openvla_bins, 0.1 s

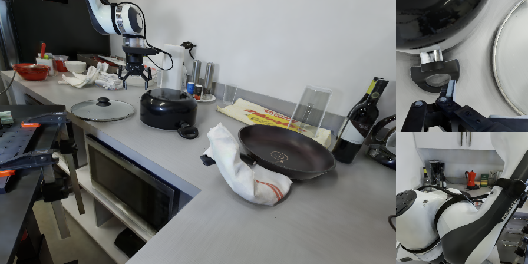R -287 -195 905, 0 98 19, -89 8 -44, 88. Camera 342, 13 -89 -43

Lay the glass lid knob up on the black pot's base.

120 129 122 134 131 133 255
